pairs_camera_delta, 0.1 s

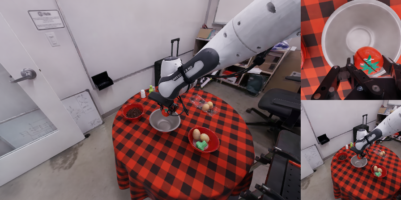R 100 77 743, 3 78 63, -75 -40 53, 56. Camera 644, -5 -78 -63

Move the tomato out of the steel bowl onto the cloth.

position x=+10 y=-2 z=-10 rotation rx=-0.2 ry=+0.6 rz=-1.5 grip=-40
